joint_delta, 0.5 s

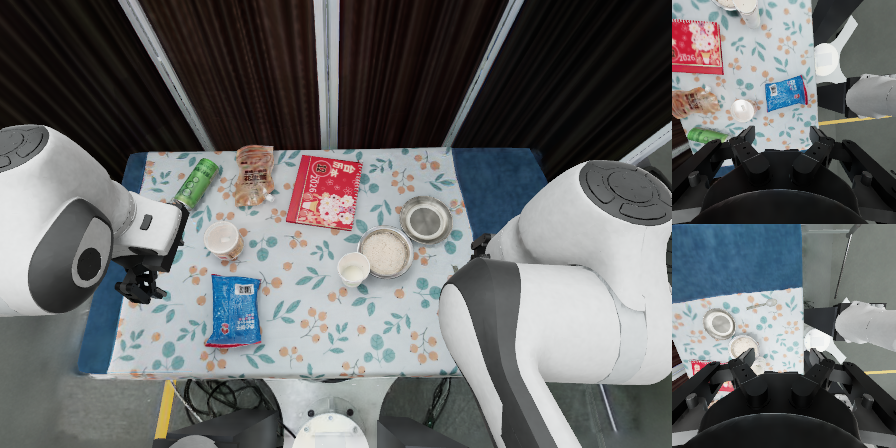R joints 1 -40 0 -154 1 111 46, 320 -240 302, -5 1 -100, -100 0 5, 85. L joints 0 -31 4 -153 -1 119 53, 352 267 271, -5 -5 -100, -100 8 5, 85. Camera 188 -23 878, 39 1 -92, 5 -100 1

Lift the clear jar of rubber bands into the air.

L470641556556454559637500
